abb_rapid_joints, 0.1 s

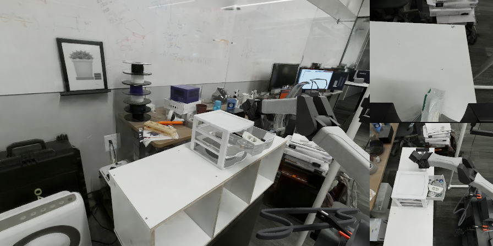R joints -25 161 143 -46 39 51, 510 -321 15, 6 -71 -70, -100 -9 1, 29. Camera 110 530 430, 71 -60 -37, -62 -78 8
MoveAbsJ [-24.7,161.1,143.4,-45.9,38.5,50.9], vmax, fine, tool0;
g_MoveTo 29.4;

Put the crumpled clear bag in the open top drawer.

MoveAbsJ [-24.1,157.7,140.2,-44.4,40.3,50.7], vmax, fine, tool0;
g_MoveTo 8.0;
